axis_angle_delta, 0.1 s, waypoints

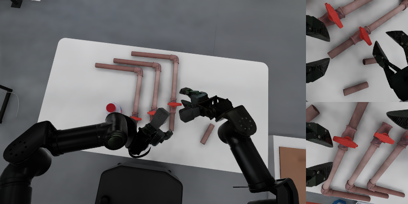R 587 -154 89, 33 45 -83, 79 35 50, 38. L 428 -93 91, 31 -39 -87, -54 -82 18, 42. Camera 358 -42 964, 20 3 -98, 14 -99 0

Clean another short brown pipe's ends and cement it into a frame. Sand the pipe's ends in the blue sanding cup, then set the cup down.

right position: -0.5 0.4 0.0; rotation: 0.34 0.47 -0.82 39.5; gripper: 3.9
left position: -0.8 0.9 1.0; rotation: 0.30 -0.11 -0.95 13.7; gripper: 4.9
